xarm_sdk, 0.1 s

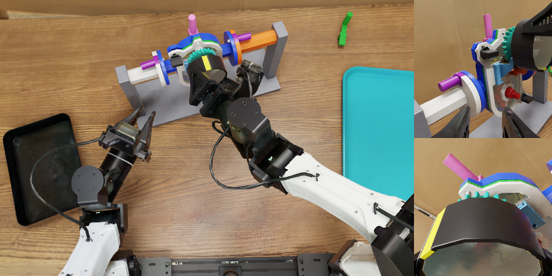R 390 48 264, 88 43 -19, 18 -68 -71, 80. L 319 182 240, 89 -45 9, -44 -89 -13, 26. Camera 30 42 908, 33 2 -94, -2 -100 -2
right.set_servo_cartesian([389.7, 47.9, 263.9, -104.6, -42.5, -54.0])
right.set_gripper_position(727)
left.set_servo_cartesian([319.4, 181.5, 240.1, -57.0, -80.8, -149.8])
left.set_gripper_position(237)

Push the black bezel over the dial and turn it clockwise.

right.set_servo_cartesian([389.7, 47.6, 263.5, -102.6, -38.0, -54.6])
right.set_gripper_position(615)
left.set_servo_cartesian([319.2, 181.3, 240.3, -57.0, -80.8, -149.8])
left.set_gripper_position(248)
